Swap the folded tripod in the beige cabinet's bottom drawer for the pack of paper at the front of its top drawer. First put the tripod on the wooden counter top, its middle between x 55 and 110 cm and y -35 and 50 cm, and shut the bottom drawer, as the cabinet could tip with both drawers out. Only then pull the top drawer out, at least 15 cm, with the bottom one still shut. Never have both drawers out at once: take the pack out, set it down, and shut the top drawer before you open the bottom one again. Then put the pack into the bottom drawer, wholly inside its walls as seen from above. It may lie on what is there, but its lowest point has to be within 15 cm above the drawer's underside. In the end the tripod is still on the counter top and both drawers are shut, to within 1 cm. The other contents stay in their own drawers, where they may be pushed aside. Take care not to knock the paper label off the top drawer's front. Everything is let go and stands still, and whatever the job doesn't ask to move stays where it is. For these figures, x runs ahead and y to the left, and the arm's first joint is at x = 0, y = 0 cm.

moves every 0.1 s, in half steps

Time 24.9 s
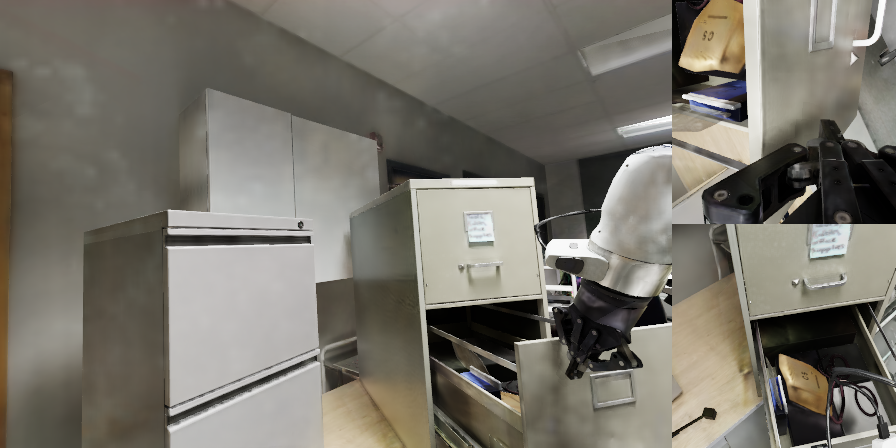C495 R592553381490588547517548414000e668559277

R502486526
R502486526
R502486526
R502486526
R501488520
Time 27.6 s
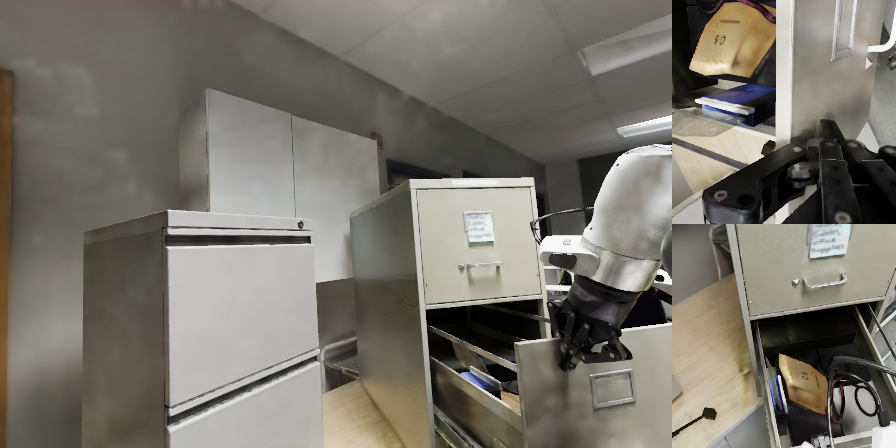C495 R593552385490587548517549415000e667556277

R483498564506498501500
R478498586511500502500
R475498607515500501500
R471498618516500500500
R470498621516500500500
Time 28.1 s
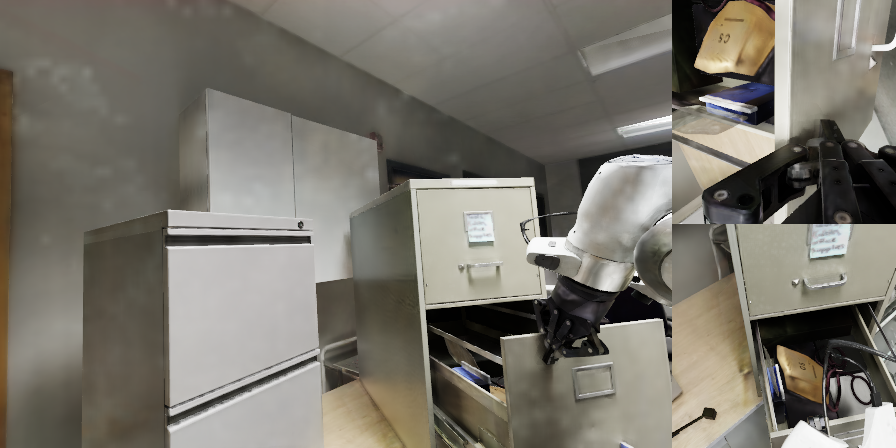C495 R591552393489586550517552416000e667551279

R472496620516500500500
R471496616517500502500
R472496614517502502500
R472496612517502502500e472426536
R472496612515502503500
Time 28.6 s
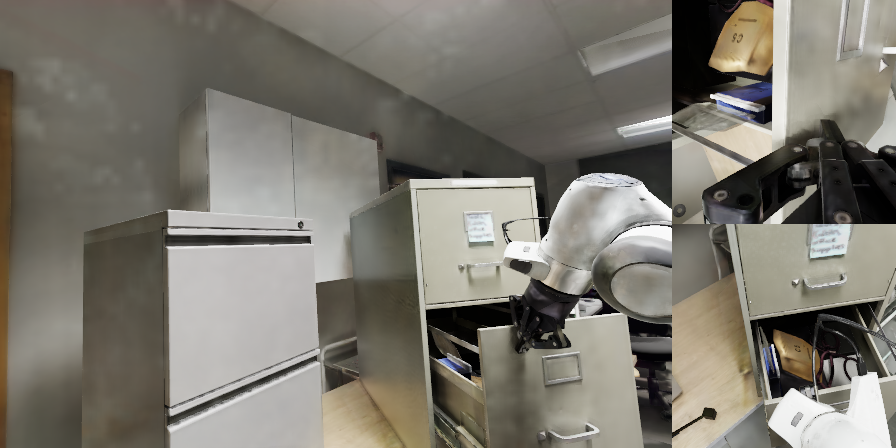C495 R588552410488581557518558420000e664542284

R472496612515502503500
R472494612516504504500
R470494612514504505500
R470494612514504505500
R470494614513504503500
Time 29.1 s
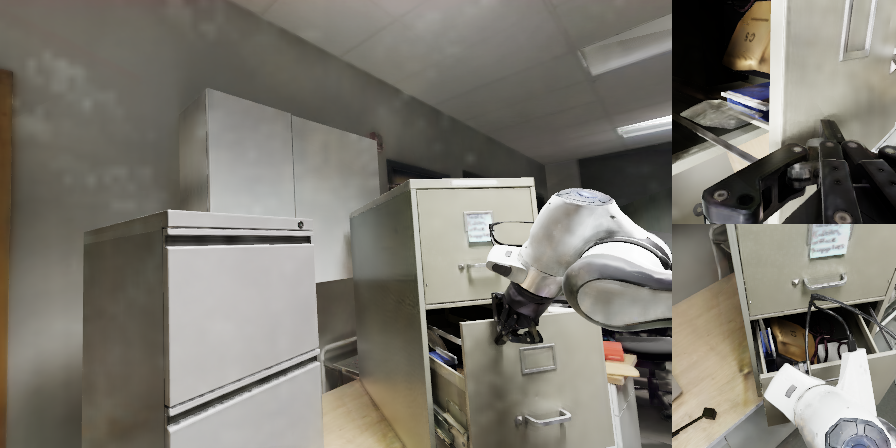C495 R585552425486577562517564425000e661533290

R470494614515504503500
R470494614515504503500
R470494614514504505500
R470492614514504505500
R470492614514504505500
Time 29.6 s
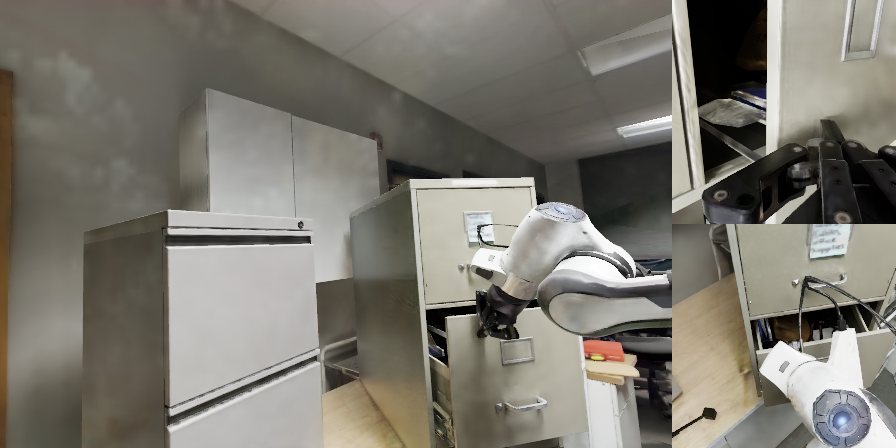C495 R581552442485572568516570430000e654522298

R469492617513504503500
R469492617513504503500
R473492593511504503500
R476492586511504503500
R476492580511504503500
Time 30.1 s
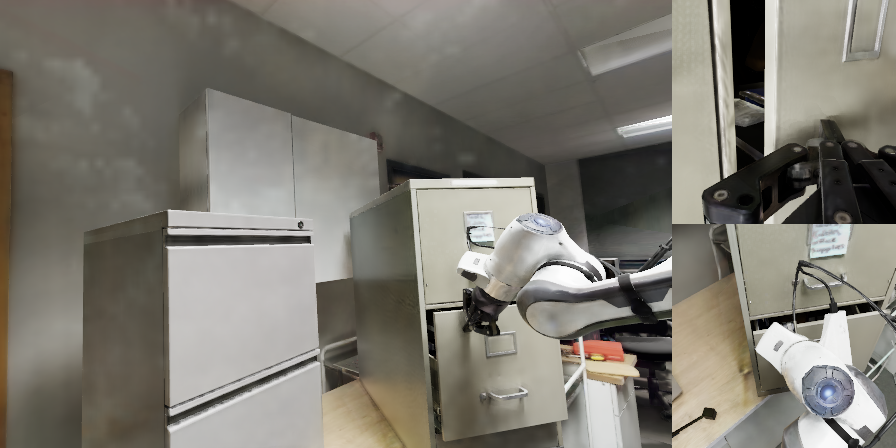C495 R579552455485568572515574434000e648514307

R477492574509502504500
R480492562509502504500
R481492558507502502500
R482492552505504503500
R482492546505504503500
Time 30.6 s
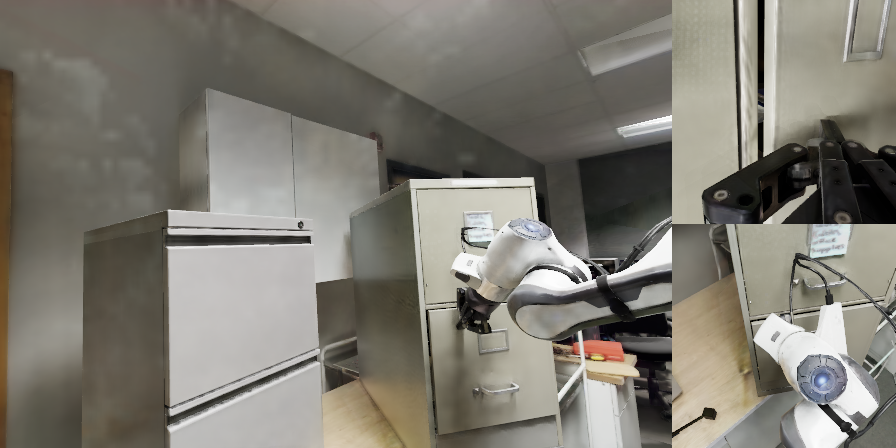C495 R577552461485566574515575436000e644511312

R484492543
R484492543
R484492545
R483492541
R483492541
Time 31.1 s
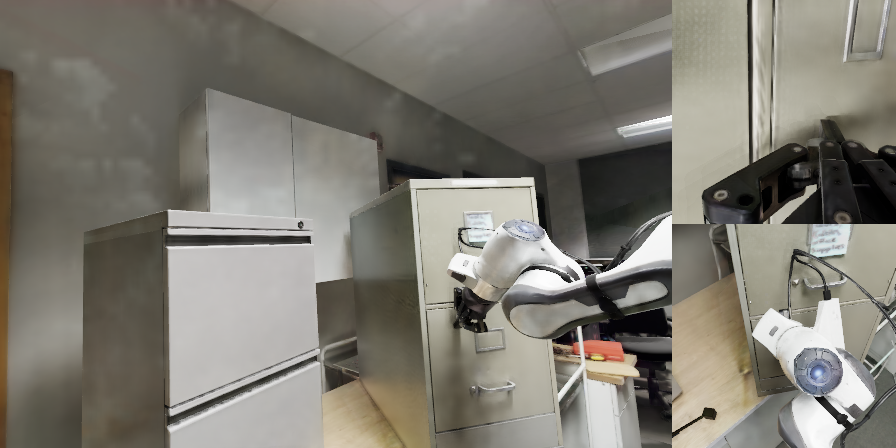C495 R577552465485566574515575436000e642510314

R500500500500500500500
hold
R500500498
hold
R506496476
R514492455502500501500
R530480410504500501500
R542468368507500502500
R556430369509500504500
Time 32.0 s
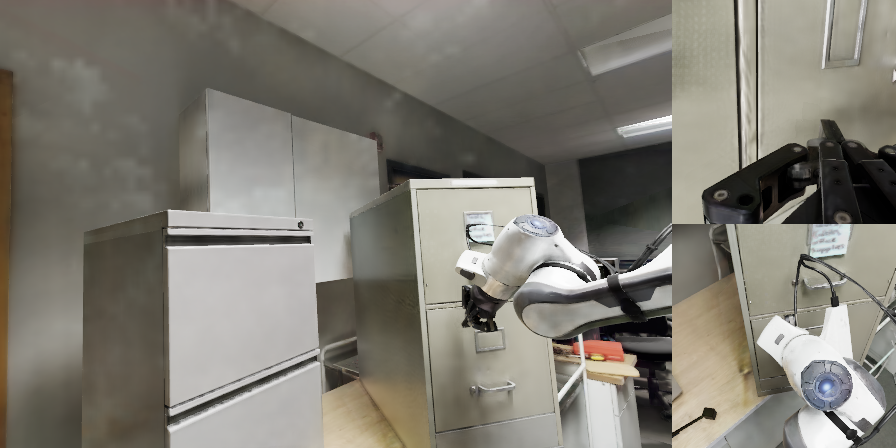C495 R581549457487565575514576437000e646514307

R568398384512498505500
R573374427512496505500
R570364464510496506500
R562358493508496506500
R552354512505498505500
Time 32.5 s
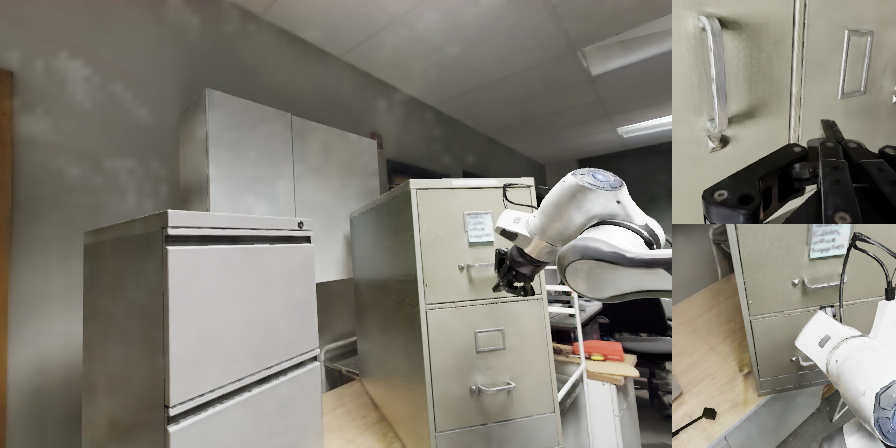C495 R597525447486558580512582443000e657526295

R540366521503496505540
R532380523501496504540
R520412522500496502540
R509438520499496502532
R495466514499496502522
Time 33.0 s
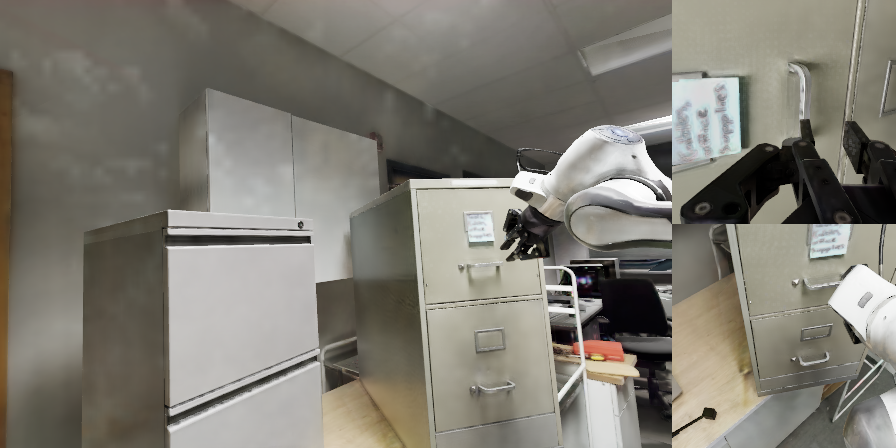C495 R606506450485555582511584446034e658525299

R488484509497498503513
R484494504
R484496502
R484496502
R484496500
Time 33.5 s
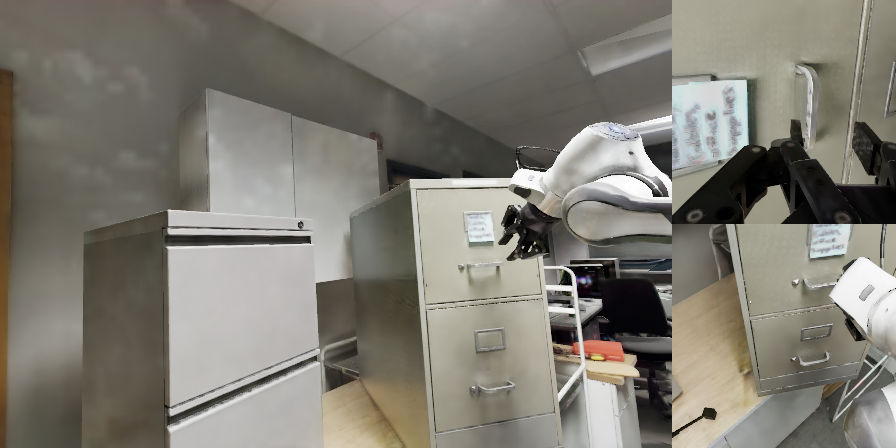C495 R605505451485555582511583446043e657524300

R485496499
R490498500
R496498499
hold
hold
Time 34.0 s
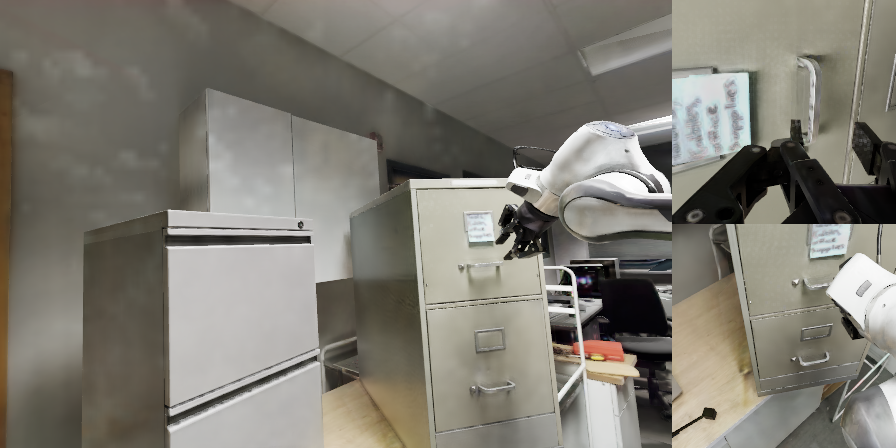C495 R604505452484556581511583445043e657523301

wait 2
R499506506
R497512513
R493524531
R491534547
R488540561502498500500
R486542567
R487538563
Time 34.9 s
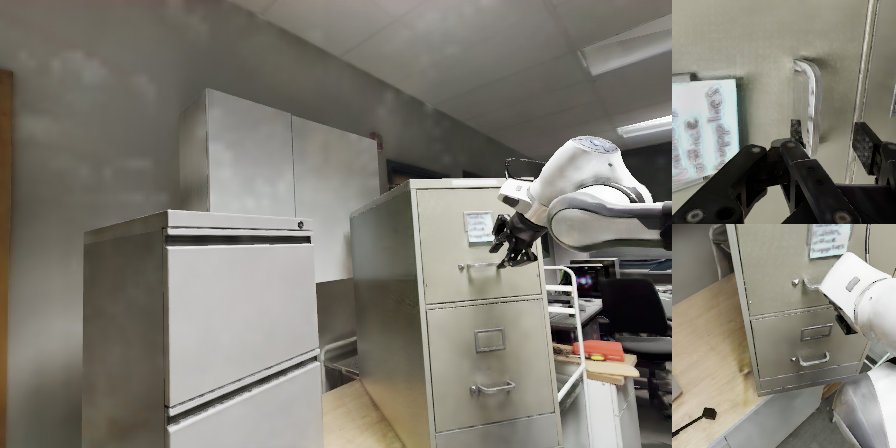C495 R602510458483558580511582443043e656521305

R490532558506500499500
R494522545506500499500
R498512533506500499500
R501504522506500501500
R504498516508500500500
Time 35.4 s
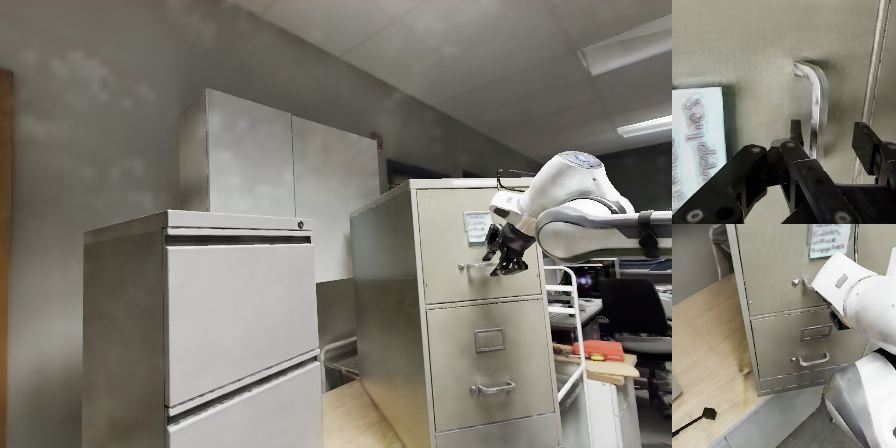C495 R601516464483558579512581443043e654518309

R505496513508500500500
R503496512506500501500
R502498510506500499500
R502498510506500499500
R502498508
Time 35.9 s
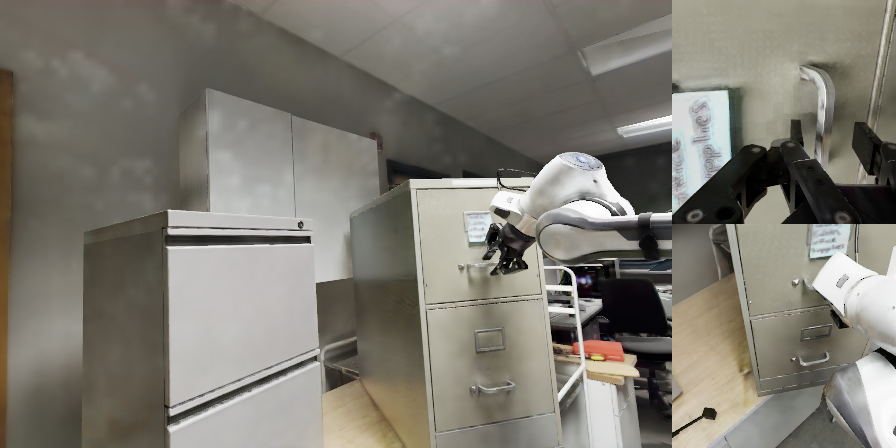C495 R601515465483557581513582445043e654518309

R501500506
hold
hold
hold
R497502497
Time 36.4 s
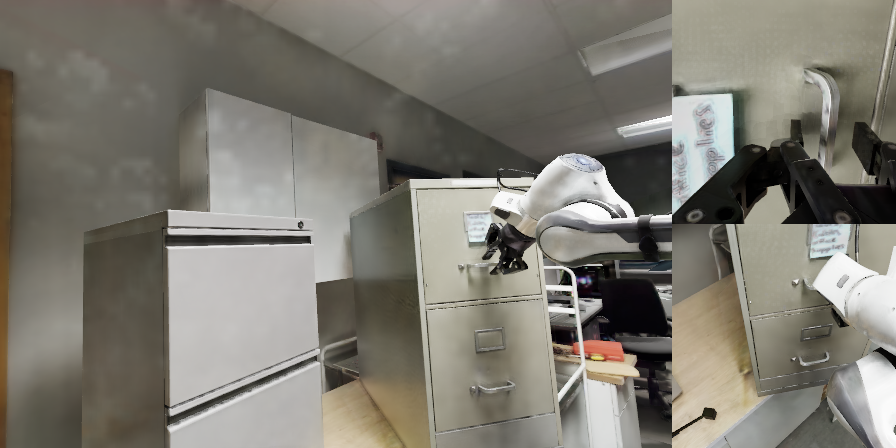C495 R601515466483556581513583446043e654518310

R497502497
hold
hold
hold
hold
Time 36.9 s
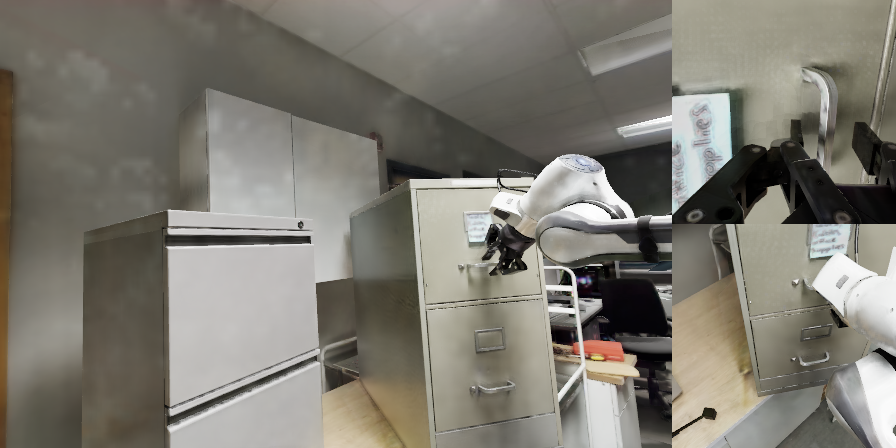C495 R601515466483556581512583445043e654518310

hold
R500498498500500500460
R500498498500500500460
R500500498500500500460
R501500498500500500470
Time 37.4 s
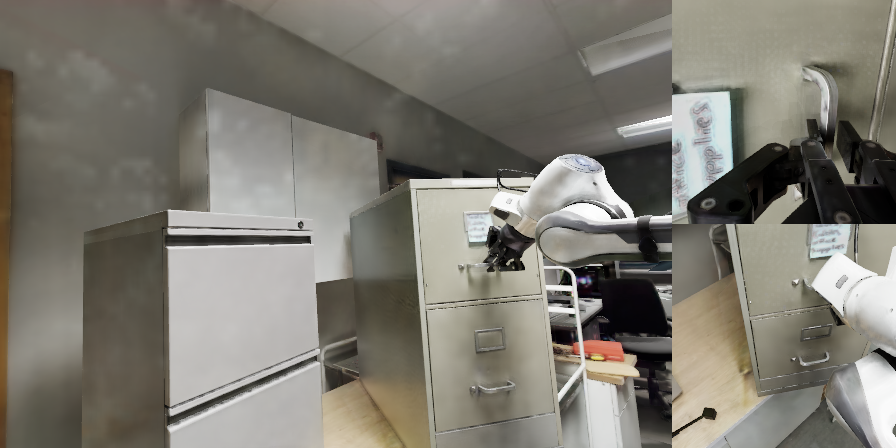C495 R601515466483556581512583446016e654518310

R501500498500500500479
R503506497498500500488
R503506497498500500488
R503506497498500500488
R503506497
R503506497
R503506497
R503506497
R503506487
R505504478
R506504457496500499490
R509506436494502499490
R515506408491502498490
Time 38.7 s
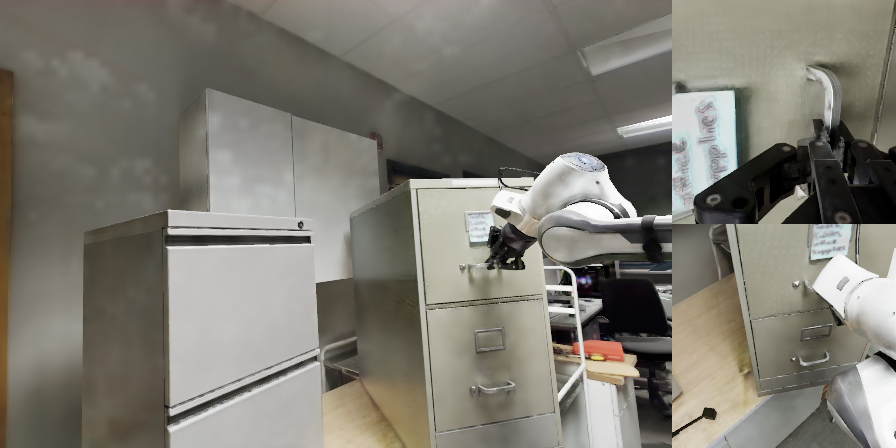C495 R601514464484556581512583446012e655519308

R519506386489500498490
R522506373489500498490
R523506367487498499490
R523506367488498501490
R523506369488498501490
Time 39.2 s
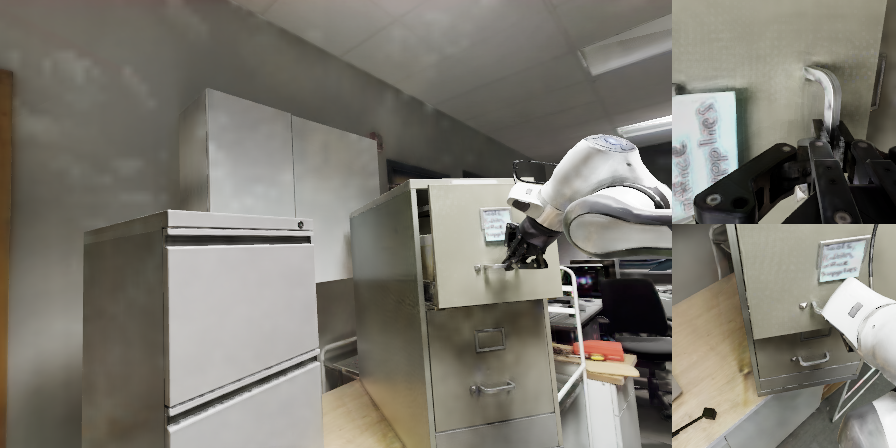C495 R604514448486560579512580441012e658526298

R524506371490496500490
R522506373490496500490
R522508373489496498490
R522508373489496498490
R522508373489496498490
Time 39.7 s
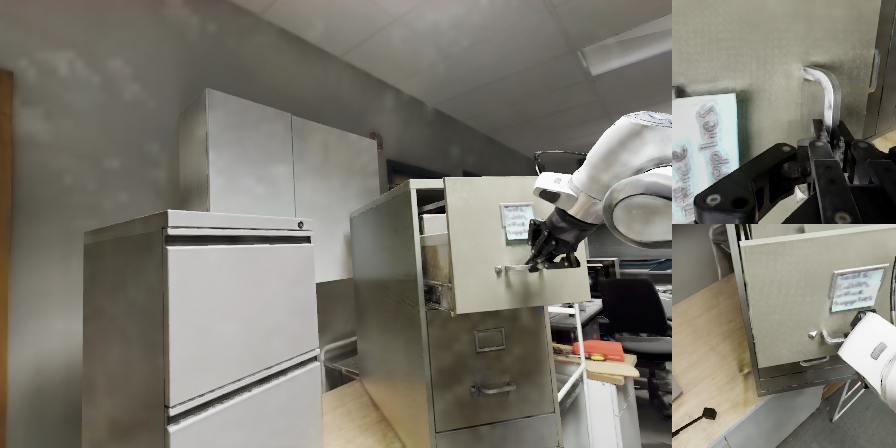C495 R608514428486564576512577437012e662537287

R522508373487496499490
R522508373487496499490
R522508373487496499490
R523508375489496498490
R523508375489496498490
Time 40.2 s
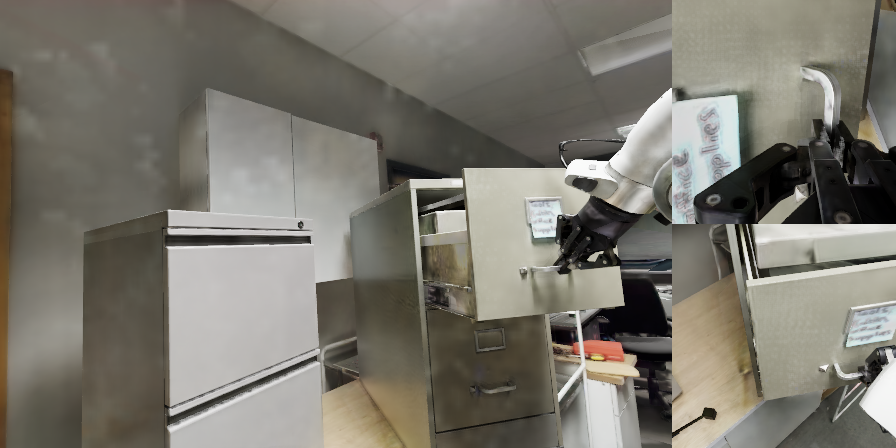C495 R612514411487567573513574434012e663545279

R522508381489496498490
R522508388489496498490
R517508409489496498490
R513508429489496498490e481524465
R508508451492496500490e481512474
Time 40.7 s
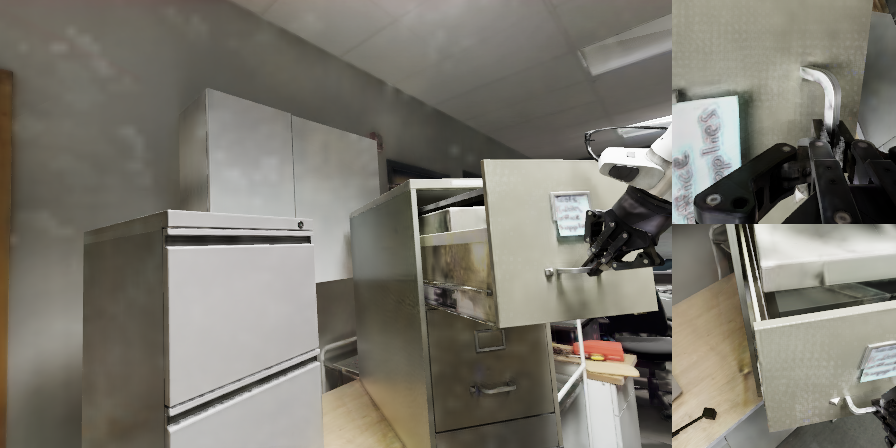C495 R615514395487569571513572432012e663553273

R506508468491498498490
R504508476491498498490
R503508481491498498490
R503508481491498498490
R503508481491498498490
R503508481491498498490
R503508481491498498490
R503508481491498498532
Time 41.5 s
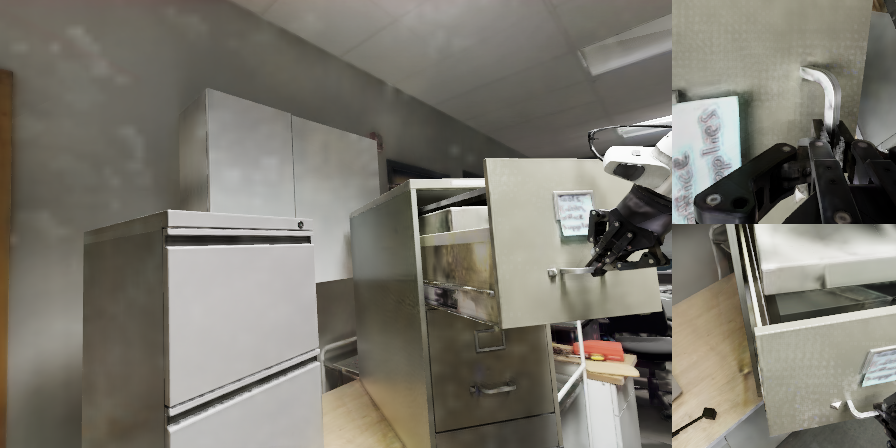C495 R615514394487569571513572432012e661554272

R503508481491498498532
R503508481491498498531
R501502487496496499522
R501494494498496499513
R500488498
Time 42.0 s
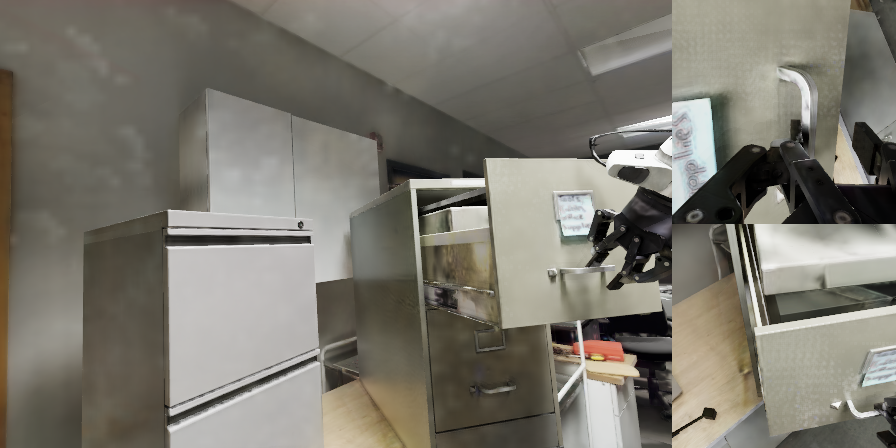C495 R616517391487573568514569429044e661554271

R497486503
R497488505
R496492507
R496494507
R496496507
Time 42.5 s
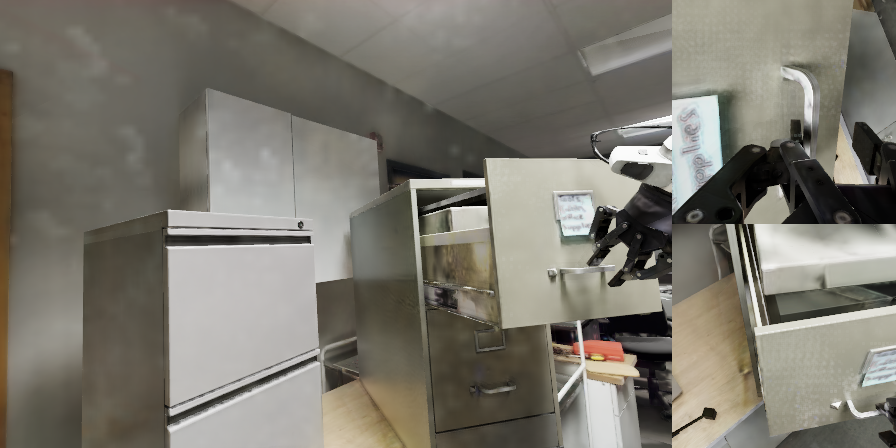C495 R616516391486572568515569429044e660554271

R496498507
R495498505
R497498505
R499498502
hold
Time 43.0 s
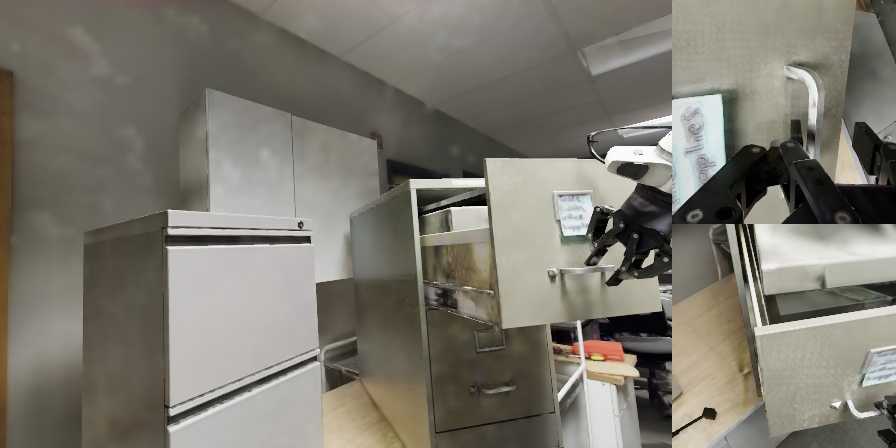C495 R616516392487573568515569429044e660553271

hold
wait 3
R504482484
R511464469
R523420449502500501500
R531386433502500500500
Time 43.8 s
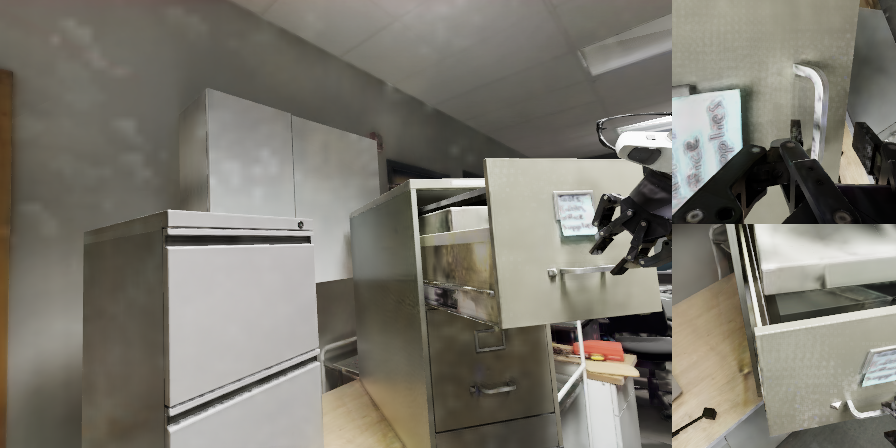C495 R617509388485570570514571431044e659552271

R535354450506500499500
R533336473508502500500
R529328499508502498500
R524326513506502499500
R521324520506502499500
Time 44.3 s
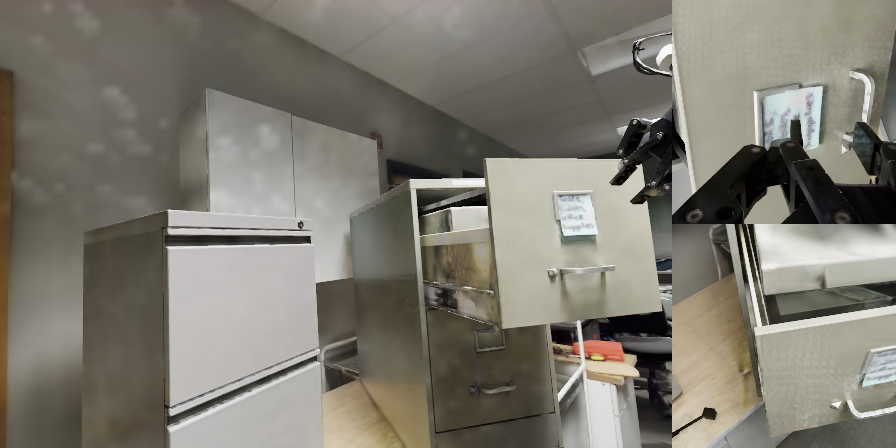C495 R624479383483562577511579439044e656540276

R524322521506502499500
R522334546
R522346573500502498500
R511396619491502496500
R498440653484502494500
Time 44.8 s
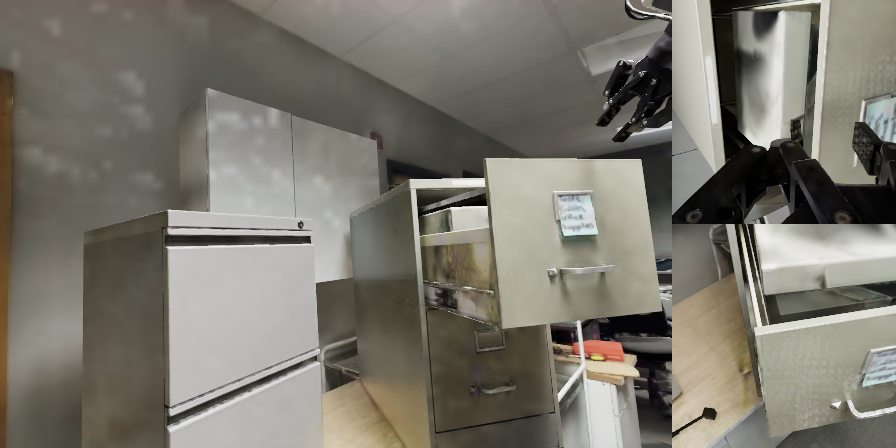C495 R627453392483557580510582444044e648522289

R487480672478502493500
R483500675475502492500
R482528655467504483500
R485550631458504473500
R486572588452506464500
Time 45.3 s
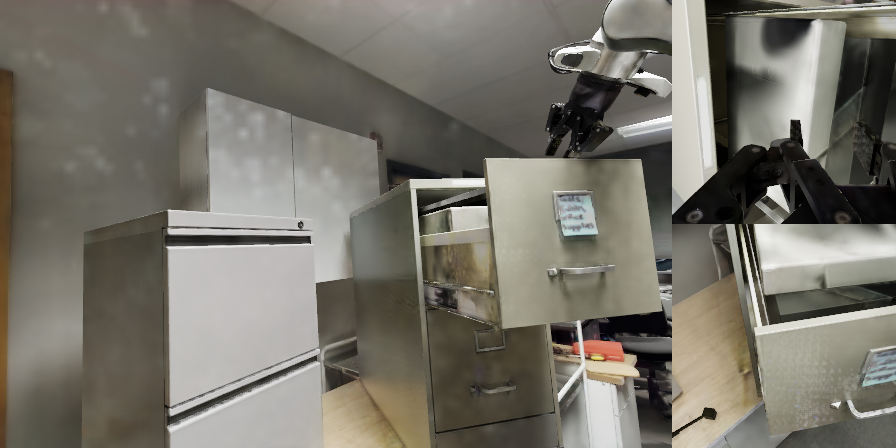C495 R624456423488571569515570431044e637508313

R489580554449508459500
R489584523448510457500
R493584504448512455500
R498582482446516456500
R503580468446520456500
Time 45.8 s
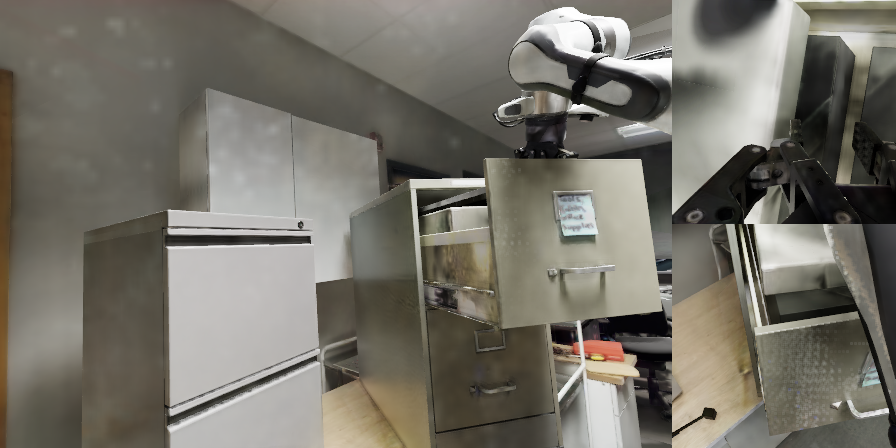C495 R618476430513591538527534410044e620502330

R505568462449520461500
R507560461454520464500
R510540467467516473536
R513526470476514479536
R517508475486510487533
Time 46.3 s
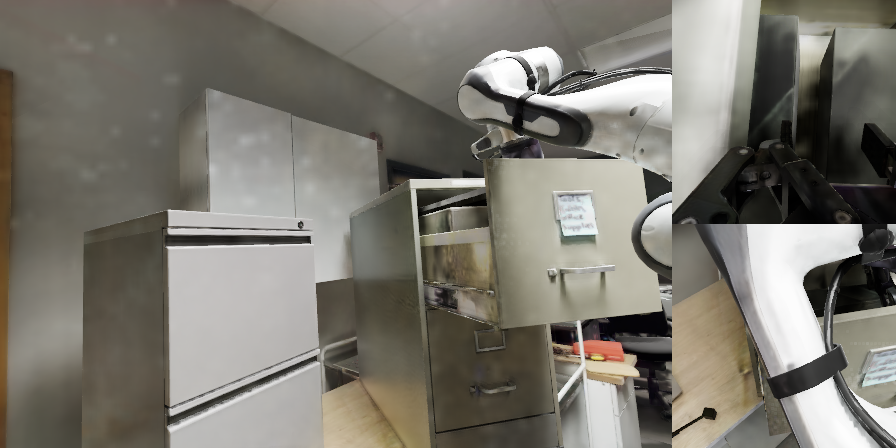C495 R615487426531594514523507403060e610502337

R520498479492506492523
R520494481497504495514
R519492483497504495505
R517494484497504495500
R517494486497504495500
